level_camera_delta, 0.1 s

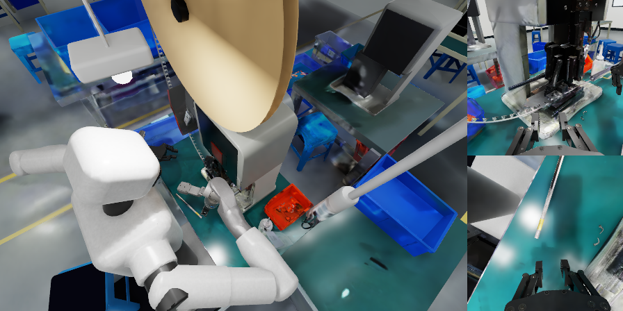R -123 953 331, -25 96 11, 35 -2 94, 25. L -274 870 566, 99 8 -10, -10 -1 -100, 26. Camera 1049, 0 84 54, 100 0 0

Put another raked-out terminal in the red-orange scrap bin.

R496509510499493497501 L500500500500500500499
